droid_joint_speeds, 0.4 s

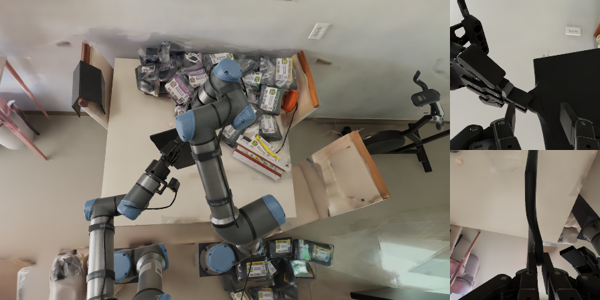R joints -67 -101 -39 -127 109 100, 468 -65 596, -7 33 -94, -97 -22 0, 8. L joints -82 -66 -131 27 46 76, 414 -40 572, 80 -59 13, 4 -16 -99, 48. Camera 1 -10 1494, 37 -19 -91, -7 -98 17

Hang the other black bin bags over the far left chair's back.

[0.00, 0.00, 0.00, 0.00, 0.00, 0.00, 1.00, 0.13, -0.26, 0.02, 0.39, -0.13, -0.20, 0.45]
